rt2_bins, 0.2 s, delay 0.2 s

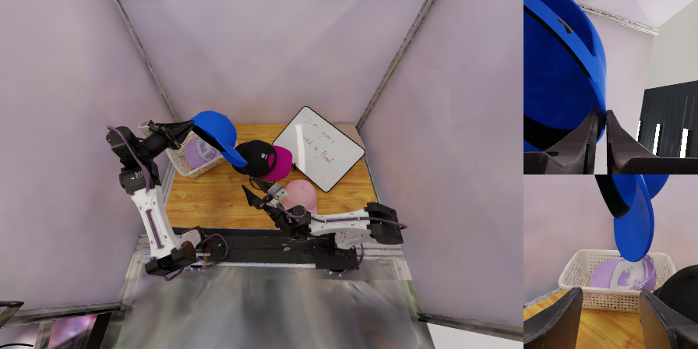R 150 62 344, 67 65 36, 70 -72 0, 41. L 267 246 517, 83 -56 0, 18 26 95, 3. Camera -175 4 953, 51 3 -86, 2 -100 -2

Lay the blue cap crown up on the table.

0 142 119 136 121 112 131 135 128 128 128 128 128 128 255
